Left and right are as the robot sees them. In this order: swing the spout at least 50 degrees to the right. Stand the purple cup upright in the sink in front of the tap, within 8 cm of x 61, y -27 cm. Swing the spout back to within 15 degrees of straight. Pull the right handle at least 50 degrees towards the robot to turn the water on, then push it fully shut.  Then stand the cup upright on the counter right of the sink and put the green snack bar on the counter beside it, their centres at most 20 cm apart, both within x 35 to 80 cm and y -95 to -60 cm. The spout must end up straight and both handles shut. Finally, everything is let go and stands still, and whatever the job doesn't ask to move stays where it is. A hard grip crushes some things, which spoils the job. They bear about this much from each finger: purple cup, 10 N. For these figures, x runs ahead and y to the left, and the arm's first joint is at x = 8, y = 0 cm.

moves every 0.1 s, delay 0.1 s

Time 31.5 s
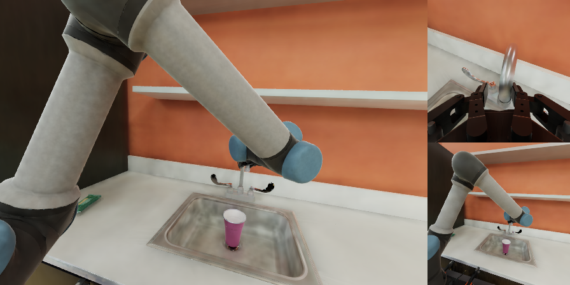C510 R536554419480557580597500524036

R485502500
R485501501
R484501503
R485501503
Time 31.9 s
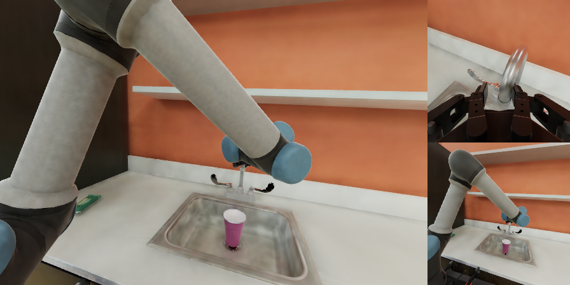C510 R530554420480557580597500524036

R489501503
R492501502
R498499499
R504497496
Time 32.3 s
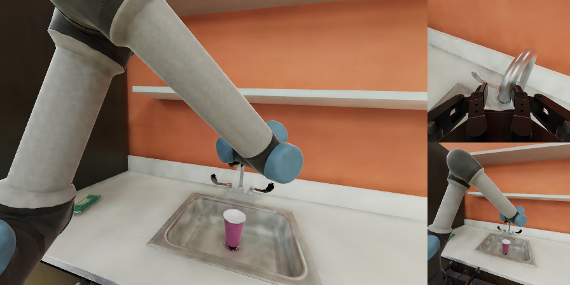C510 R527554421480557580597500524036

R508495493
R510495493
R508493490
R507491487
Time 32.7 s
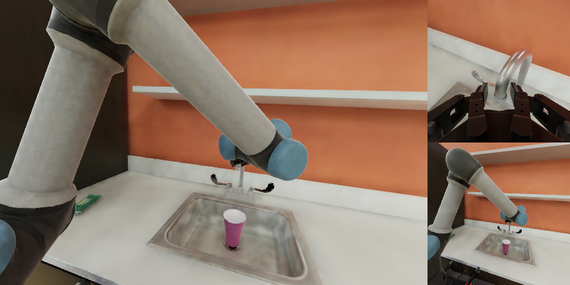C510 R530552419480557580597500524036

R506490485
R506491485
R506491486
R505493490
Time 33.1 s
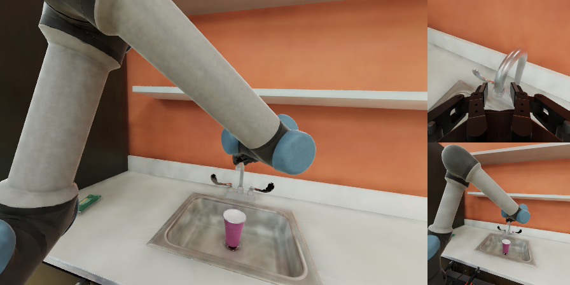C510 R531548414480557580597500524036

R506493491
R506493491
R506494492
R503497496
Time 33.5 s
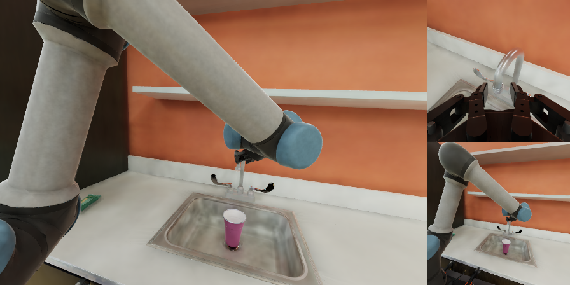C510 R533546411480557580597500524036

R502500498
R502500498
R502500498
R501500498
R501500499
hold
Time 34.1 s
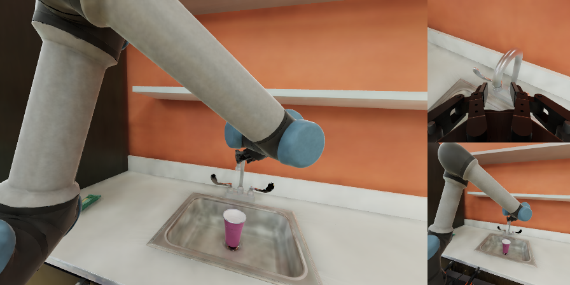C510 R533546411480557580597500524036

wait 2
R504501501499499500500
R512504503498498499500
R525508506497495498500
R536513509496492498500
R545517511495489497500
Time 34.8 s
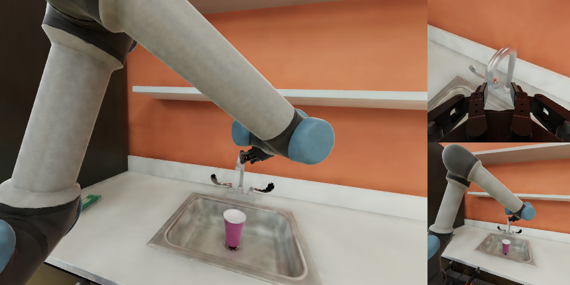C510 R541547412477560577596499529036

R548522512494488497500
R549526512493486497500
R547529512494484498500
R543531511494483498500
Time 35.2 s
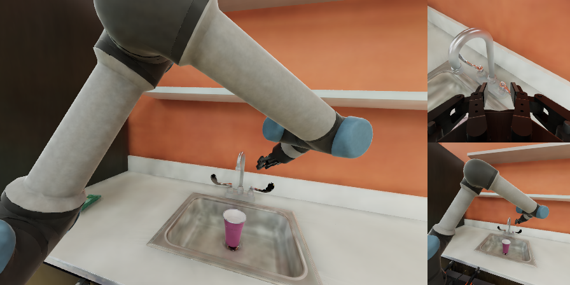C510 R559555415468566568590498544036

R537532509496483498500
R530532507496483499500
R523530505497484500500
R516527503497486500500
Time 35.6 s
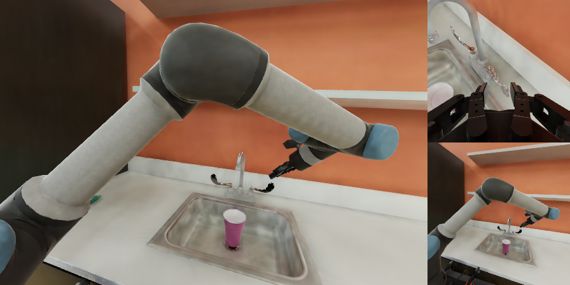C510 R572565417456570556578499562036

R510522502498490500500
R505515502499493500500
R501509502500497501500
R498506502
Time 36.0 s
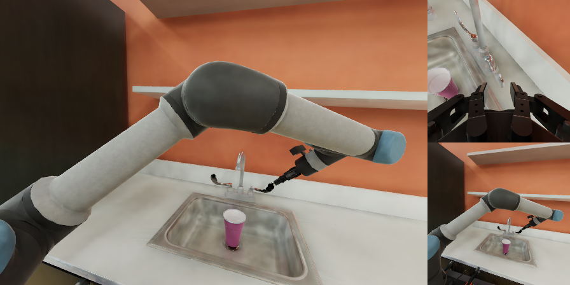C510 R575569417451571551572499569036

R497505502
R498505502
R498504502
R498504501
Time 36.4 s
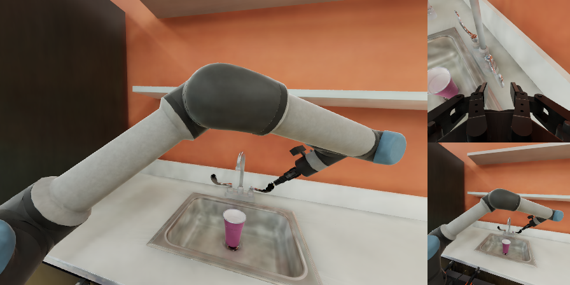C510 R575570418451571551572500569036

R498503501
R499503501
hold
hold
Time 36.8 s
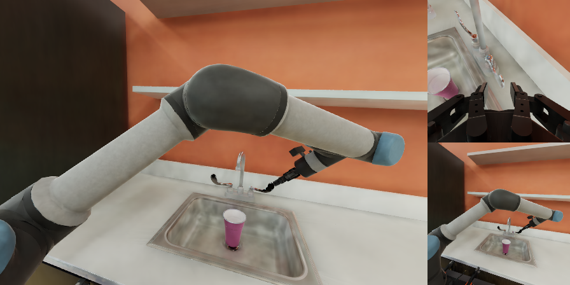C510 R575571418451570551572500569036

hold
hold
R497504503
R494508506
R492511508
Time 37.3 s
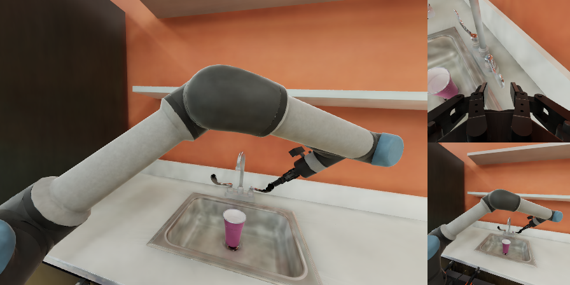C510 R574572419451570551572500569036

R492511509
R492511509
R491511509
R491511508
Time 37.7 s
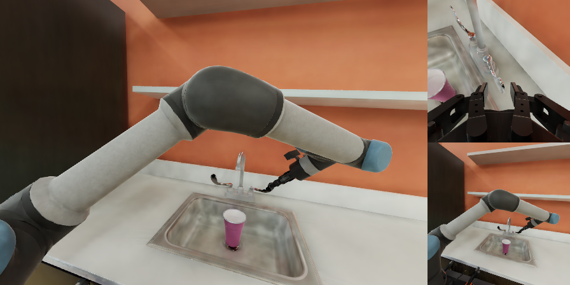C510 R571576422451571551572500569036

R491511509
R494507506
R493508506
R493509505
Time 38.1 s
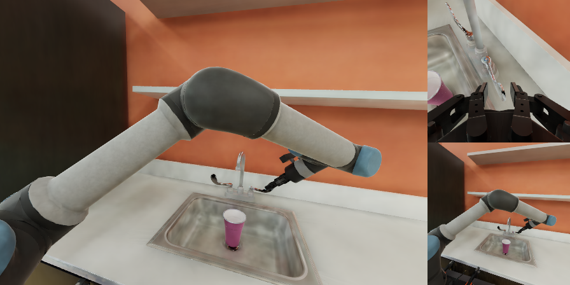C510 R569579424451571551572500569036

R492508503
R493504500500502500500
R491501494500504500500
R490497491500506500500
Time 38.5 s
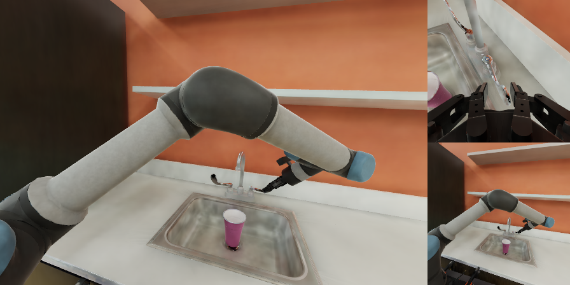C510 R565583425451571552573501568036

R490495488500507499500
R491494487500507499500
R491494487501507499500
R492494488501507500500
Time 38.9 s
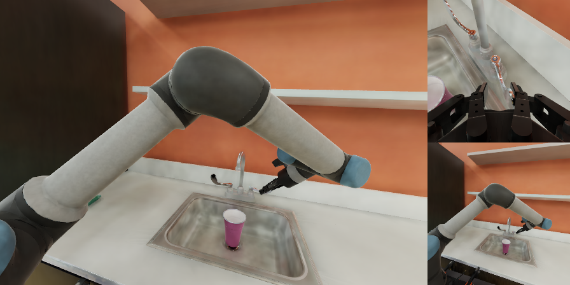C510 R561583421456571555578501562036

R491494489501508500500
R491494490500508499500
R491494491500508499500
R493494493500508499500
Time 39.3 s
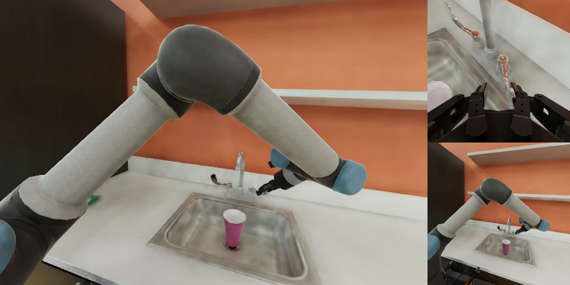C510 R557583418461571559584501554036

R495494494501506500500
R495495495501505499500
R495495496501505499500
R494495496500505499500
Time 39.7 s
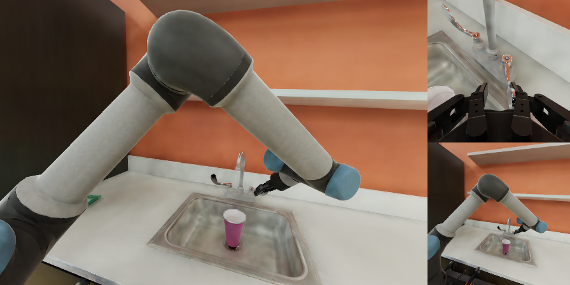C510 R554583416465571562587500549036

R495494496500505500500
R496494496500504500500
R496494497500504499500
R497495497501504499500
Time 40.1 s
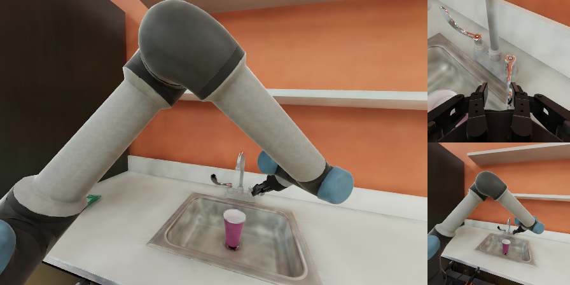C510 R552583415468571563590501544036

R497495497501504499500
R497495498
R498495498500502499500
R498495498500502499500
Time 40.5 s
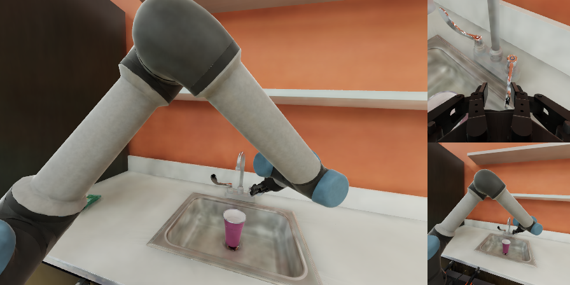C510 R551583415471571564591501541036

R498495498
R497495499500502500500
R498495499
R498495499500502500500
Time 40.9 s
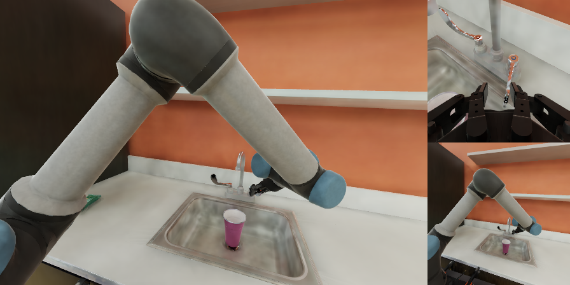C510 R550583415472571565592501539036

R498495500501502499500
R497495500
R497495500501502499500
R497495499
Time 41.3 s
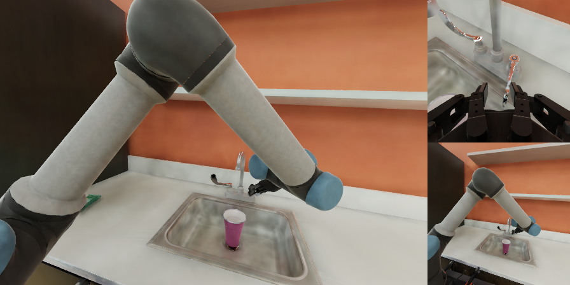C510 R549583415473571566593501537036

R498495499500502499500
R497495500
R497495500500502500500
R498495500
